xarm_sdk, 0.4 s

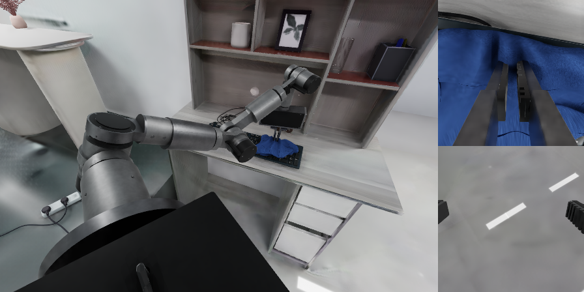R 662 -402 -149, 76 -2 -65, -2 -100 1, 92. L 684 467 43, 15 11 -98, 68 -73 2, 7. Base. Head 57 39. Camera 115 49 540, 43 65 -63, 84 -54 1
right.set_servo_cartesian([662.1, -401.7, -148.6, 179.5, -49.3, -0.7])
right.set_gripper_position(850)
left.set_servo_cartesian([683.8, 466.9, 43.3, 178.6, -10.4, 43.2])
left.set_gripper_position(62)
base.move(0.0, 0.0, 0.0)
head.move(57.3, 39.0)

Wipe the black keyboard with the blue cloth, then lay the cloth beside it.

right.set_servo_cartesian([662.1, -401.8, -148.7, 179.4, -49.3, -0.6])
left.set_servo_cartesian([693.7, 448.0, 43.2, 178.6, -10.3, 43.2])
left.set_gripper_position(23)
head.move(57.2, 39.0)
